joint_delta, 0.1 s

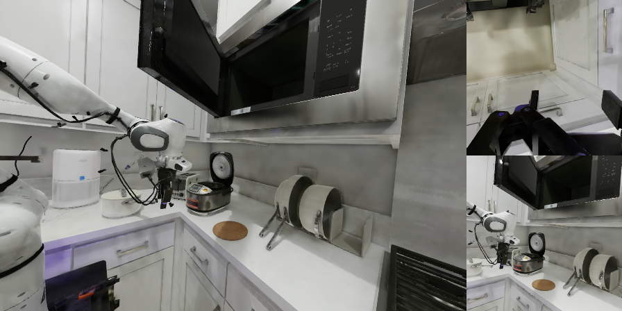R joints 1 -33 -5 -148 12 112 -1, 358 29 189, -3 26 -96, 12 96 26, 67. Camera 138 -618 424, 69 72 -3, 72 -69 7

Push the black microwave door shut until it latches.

R470357557496454486595459
